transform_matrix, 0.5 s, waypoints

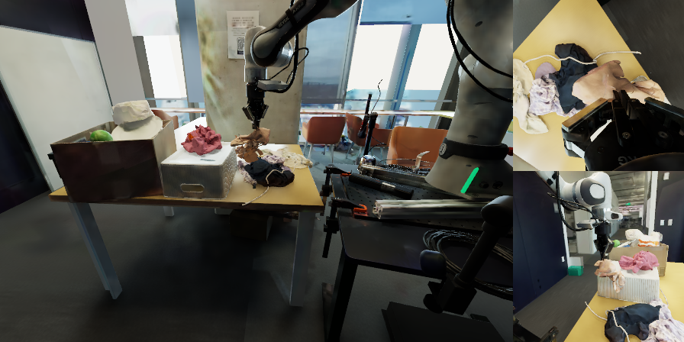R 671 -124 307, 0 0 -100, 44 90 0, 9. Camera 423 711 482, 26 -88 -40, -96 -28 0
matrix: -0.899 0.438 -0.004 0.671 0.438 0.899 0.000 -0.124 0.004 -0.002 -1.000 0.307; gripper: 0.009

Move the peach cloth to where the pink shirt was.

matrix: -0.899 0.438 -0.004 0.677 0.438 0.899 0.000 -0.129 0.003 -0.002 -1.000 0.175; gripper: 0.000
